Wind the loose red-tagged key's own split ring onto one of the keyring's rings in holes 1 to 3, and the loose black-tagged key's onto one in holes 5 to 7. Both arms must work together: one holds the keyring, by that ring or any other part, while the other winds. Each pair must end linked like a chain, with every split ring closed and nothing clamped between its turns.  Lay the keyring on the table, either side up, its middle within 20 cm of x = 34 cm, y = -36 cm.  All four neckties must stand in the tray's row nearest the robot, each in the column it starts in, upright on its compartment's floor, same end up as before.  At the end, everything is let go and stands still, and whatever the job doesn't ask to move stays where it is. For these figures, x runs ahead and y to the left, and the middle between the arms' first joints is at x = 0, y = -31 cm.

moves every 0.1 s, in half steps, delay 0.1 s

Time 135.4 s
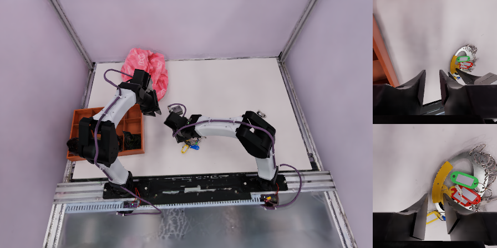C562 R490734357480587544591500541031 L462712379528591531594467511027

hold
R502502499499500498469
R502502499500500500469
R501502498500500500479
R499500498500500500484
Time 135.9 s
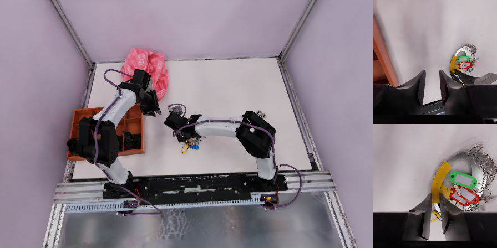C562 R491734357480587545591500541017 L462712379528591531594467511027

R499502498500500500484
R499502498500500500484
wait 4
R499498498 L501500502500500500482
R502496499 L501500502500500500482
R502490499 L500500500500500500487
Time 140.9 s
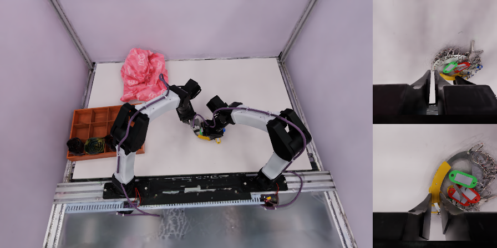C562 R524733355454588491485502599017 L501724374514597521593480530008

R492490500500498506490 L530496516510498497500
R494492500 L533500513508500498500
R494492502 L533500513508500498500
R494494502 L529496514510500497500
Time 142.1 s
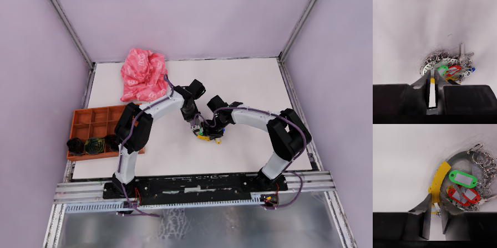C562 R524733354452587490484503599017 L506725376515596525593477530008

R499494504
R499494504
R499496502
L498502499
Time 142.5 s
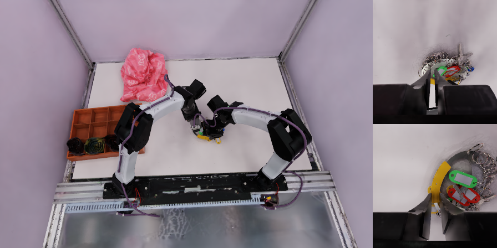C562 R524732355452587491484502599017 L507725376515595526593477530008

hold
L498502499
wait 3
L493494498
L489486497
R500498500 L478470496
R500494500500502500490 L465452496
R503490495500506500490 L450436494
R504486493500508500490 L440418495
R502478485493518496490 L427416495503498497500
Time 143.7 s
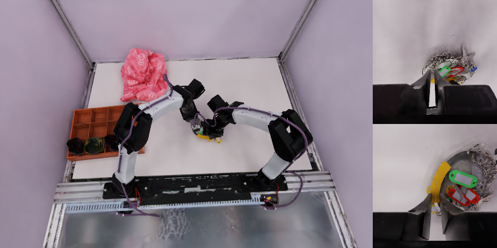C562 R523730355451587492485500599017 L502723376513596524593479531008

R499474477487526491490 L422422492503498495500
R495474470477536486490 L417438488502500493500
R493472469470542484490 L411454481498500494500
R493472471465546481490 L411464477
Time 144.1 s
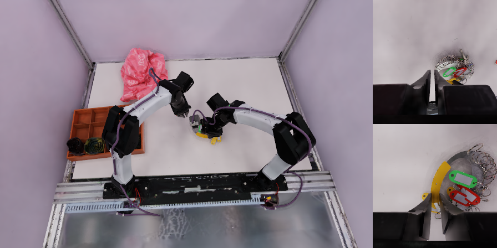C562 R521725353450586493497506600017 L491714378514595529591476535008

R496476474461546481490 L416462480498502494500
R499482475456546480490 L444466480498504494500
R500492473452544479490 L468474478499506496500
R501498470447542478490 L489480478497508497500
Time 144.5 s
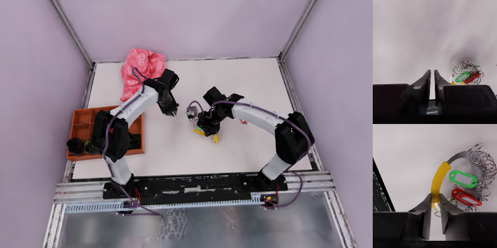C562 R517717353451587492517519597017 L480710379514594530589475538008

R501496470444542482490 L497488476495508497500
R501490475443542486490 L497488476497508497500
R499488477442542488490 L495488478497506497500
R502486480443542490490 L496486480497506497500
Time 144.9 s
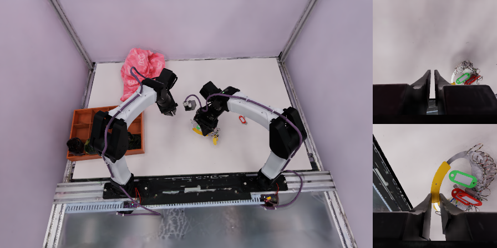C562 R515713353451586484534535587017 L480711377515595528590475536008

R503488482441540493490 L498486486
R503488482440538495490 L498492494
R504488484439538498490
R502486487438538502490
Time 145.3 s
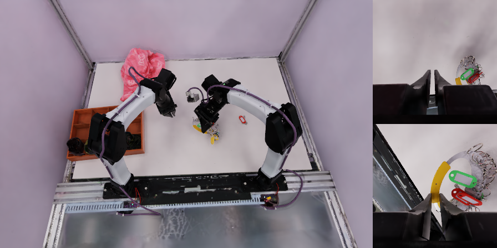C562 R514709354447582477548551571017 L480709375517595527590474534008

R502486487437536505490
R503484489437536507490
R503482491438536509490
R504482493437534513490
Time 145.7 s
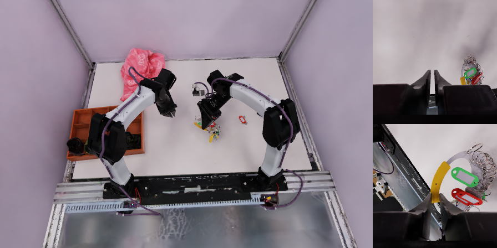C562 R515706357438574472555566551017 L480709375517595527590474534008

R505482494438534515490
R505484496440532516490
R505486494442528516490
R505488490446524516490
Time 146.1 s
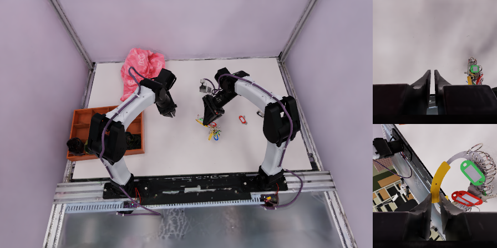C562 R516703360428563471555577531017 L480709375517595527590474534008

R504494486448522516490
R508496485448522516490
R508500485448522516490
R506502486454518512490
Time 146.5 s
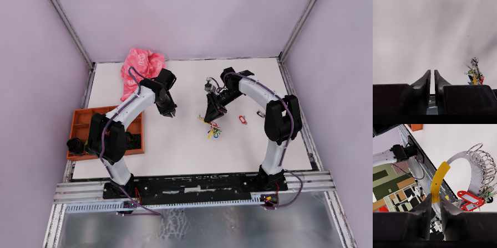C562 R517700361421554470552584515017 L480709375517595527590474534008

R502504485463512509490
R497506484469506507490
R499510482471504507490
R498512480472504504490
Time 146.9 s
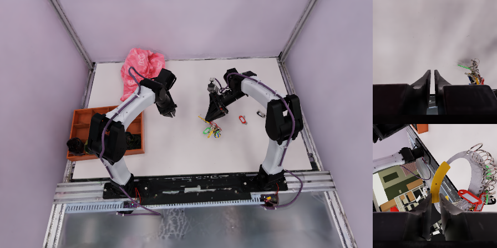C562 R518699362419550471550586510017 L480709375517595527590474534008

R500512481471504502490
R501514483475504501490
R501508489484502501490
R500500494490502501490
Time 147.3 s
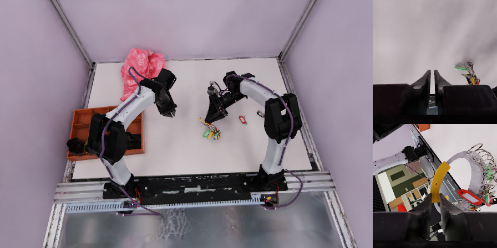C562 R517701360417546467549587500017 L480709375517595527590474534008

R501494496
R501496498
R501498498
hold
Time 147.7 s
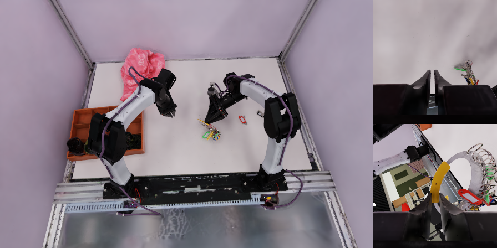C562 R517701360417545467548588499017 L480709375517595527590474534008

hold
hold
hold
hold
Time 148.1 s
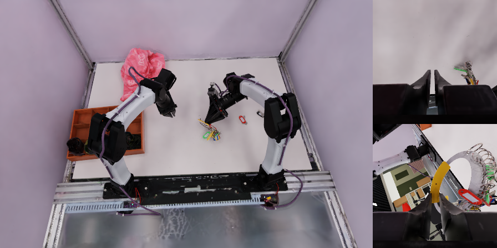C562 R517701360417545467548588498017 L480709375517595527590474534008

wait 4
R499502498505496496490
R496504495509494495490
R493506490517488488490
R491510490524482484490
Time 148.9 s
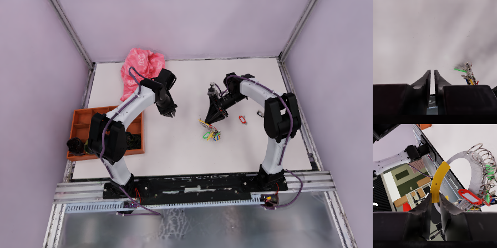C562 R517701360417545466549587498017 L480709375517595527590474534008

R487514485533476479490
R485514484542470479490
R488516487546468480490
R492518488548466479490
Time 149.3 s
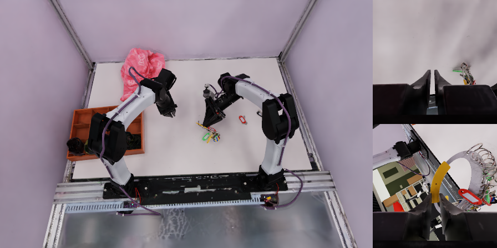C562 R515704356426555462555583512017 L480709375517595527590474534008

R496516493551466482490
R500516494554464484490
R503518497556462485490
R504514501557462487490
